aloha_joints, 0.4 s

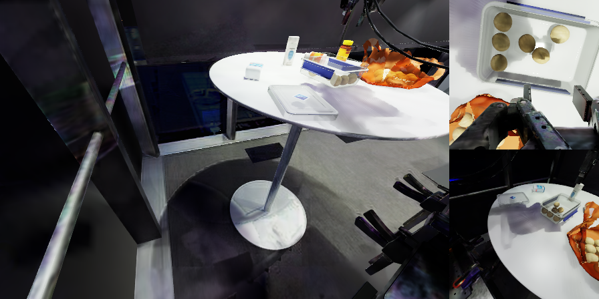R joints -11 39 -16 -65 13 102 66, 694 -261 190, 3 1 -100, 100 -2 3, 50. Camera 300 522 226, 63 -44 -64, -54 -84 4
[-0.190, 0.686, -0.284, -1.127, 0.226, 1.776, 1.147, 0.57]

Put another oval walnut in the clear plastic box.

[-0.278, 0.644, -0.290, -1.192, 0.194, 1.774, 0.853, 0.57]
